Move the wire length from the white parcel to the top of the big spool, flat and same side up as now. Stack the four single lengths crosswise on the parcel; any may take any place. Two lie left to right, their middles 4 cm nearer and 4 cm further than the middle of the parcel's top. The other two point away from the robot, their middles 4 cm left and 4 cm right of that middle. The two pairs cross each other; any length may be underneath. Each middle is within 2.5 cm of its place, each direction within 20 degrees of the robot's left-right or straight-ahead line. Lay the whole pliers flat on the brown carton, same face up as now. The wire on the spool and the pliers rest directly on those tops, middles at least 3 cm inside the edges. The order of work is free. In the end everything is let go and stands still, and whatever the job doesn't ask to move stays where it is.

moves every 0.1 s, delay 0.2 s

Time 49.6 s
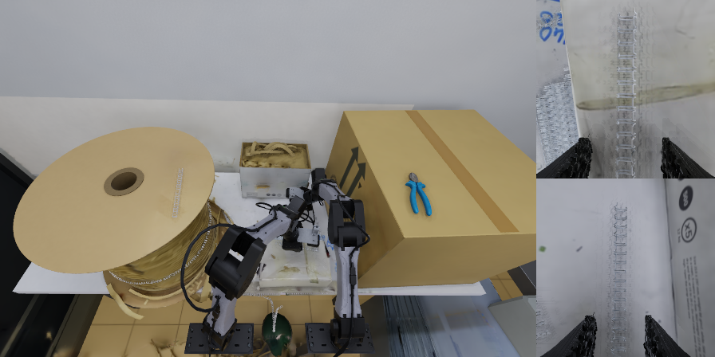C551 R535729399449583523508478597032 L535712339537593499485505401045

R501498501 L492476505499501494500
R502504502 L486465506499501489500
R502510503 L481458509500501486500
R503515503 L475458509500501487500
R504519504 L474461507499501488500
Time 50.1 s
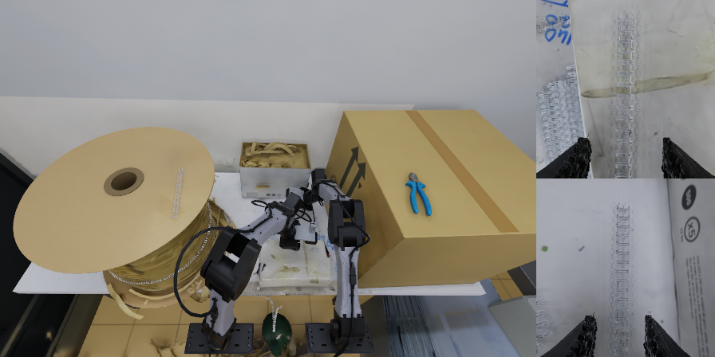C551 R535729398449583523508478597032 L532706340542591498486504401045

R504521503 L478470505498502491500
R504524504 L477471506498500494500
R504526504500499500500 L476470508498498496500
R504526505 L472467511498496497500
R504524506 L470465512498493498500
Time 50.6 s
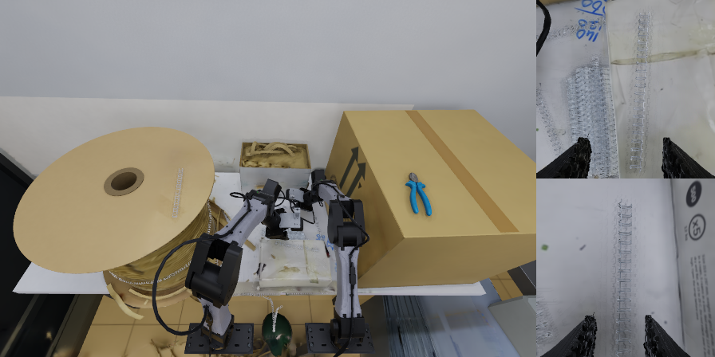C551 R535731398449583522508479598032 L521693344552586499491504400045

R503520508 L469466511498491500500
R502517510 L470469509497490501500
R502515510 L476476506497492501500
R502514510 L478480506496492502500
R503514510 L480485505496492502500
